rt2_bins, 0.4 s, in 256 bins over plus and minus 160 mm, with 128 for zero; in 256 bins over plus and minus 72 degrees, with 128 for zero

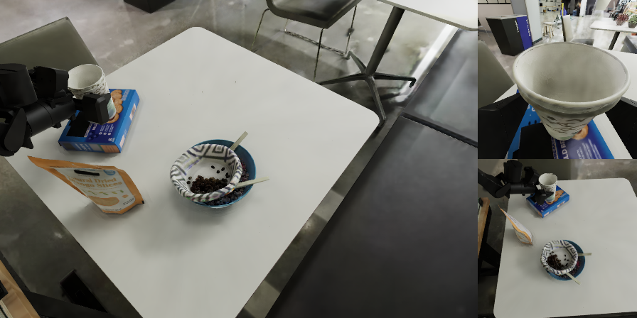R 399 200 117, 86 36 -37, 39 -92 1, 85. Camera 236 -405 572, 44 37 -82, 64 -77 0

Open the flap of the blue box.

0 85 114 134 112 126 135 0
